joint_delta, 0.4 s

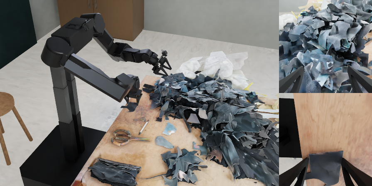R joints -61 -5 112 -80 -65 -4 68, 291 125 12, 0 0 -100, 100 2 0, 62. L joints 11 -36 -20 113 29 29 -52, 470 281 191, 85 -1 -53, -1 -100 -1, 81. Camera 898 -1474 1257, -27 78 -56, 94 33 0

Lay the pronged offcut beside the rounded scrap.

R463530476443482496527495 L500500500500500500500501
